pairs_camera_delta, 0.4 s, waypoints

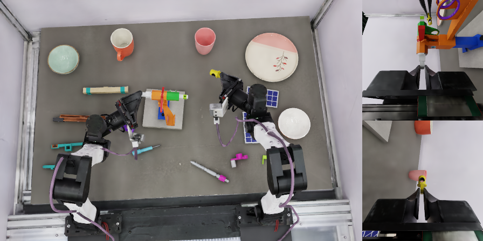R 146 -155 1384, -74 -53 43, -12 -51 -85, 9. L -141 -85 1333, 86 -49 12, 1 25 97, 12. Camera 1441, 0 -26 -97

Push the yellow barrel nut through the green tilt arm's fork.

R: position x=-46 y=+27 z=-35 rotation rx=+11.1 ry=-10.2 rz=-9.9 grip=-9 | L: position x=+0 y=+0 z=+0 rotation rx=-0.2 ry=-0.1 rz=-0.1 grip=-12
